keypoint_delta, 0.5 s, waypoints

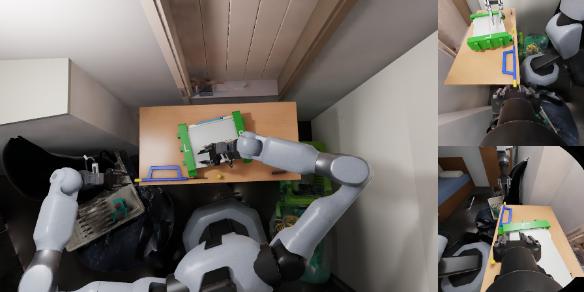R -90 1259 121, -68 73 -7, -11 -1 99, 34. L -403 1301 30, 50 86 3, 4 1 -100, 34. Camera 1363, 0 99 14, 100 0 0

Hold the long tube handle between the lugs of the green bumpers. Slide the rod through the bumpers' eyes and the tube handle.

R378558411477480505485480514 L498521497499501494498502503
